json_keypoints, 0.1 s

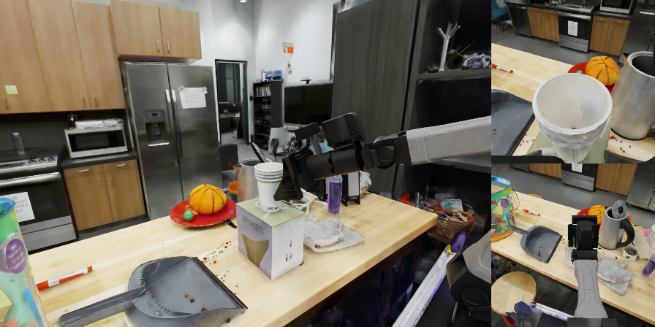R 374 111 208, 90 26 -35, 29 -96 1, 74. Camera 5 548 449, 74 -62 -27, -65 -76 -4
{"arm": {"points": [266.8, 79.1, 250.1, 361.0, 155.7, 207.1, 387.9, 65.6, 208.1]}}

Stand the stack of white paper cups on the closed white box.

{"arm": {"points": [225.3, 66.8, 272.0, 318.8, 144.0, 228.5, 346.1, 54.1, 229.0]}}
